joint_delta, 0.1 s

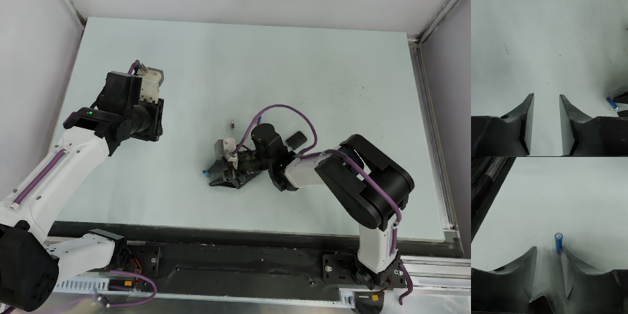R joints 44 119 48 44 -55 -21, 221 88 31, -20 94 -27, 98 20 -2, 34. L joints -12 77 55 -32 0 0, 313 240 126, 57 -12 -81, -20 -98 0, 33. Camera -27 21 821, 36 1 -93, 5 -100 1

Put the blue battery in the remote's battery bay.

R499498520506511517501 L500500500500500500501
